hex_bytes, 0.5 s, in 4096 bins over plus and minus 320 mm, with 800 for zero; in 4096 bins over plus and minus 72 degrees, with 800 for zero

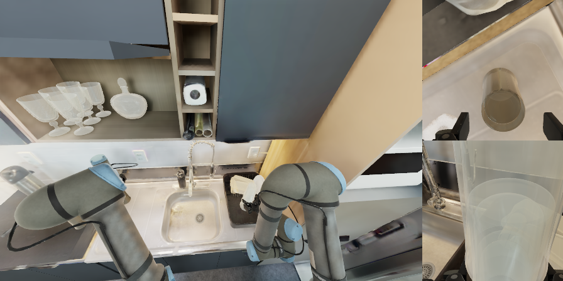R 257 821 453, -40 50 77, 89 0 46, 66. L -628 903 547, 1 100 0, 43 0 90, 78. Camera 1042, 2 62 78, 100 -3 0

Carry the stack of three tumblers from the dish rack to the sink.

98C4F686D9E983C6FBB648008008008008008001B1
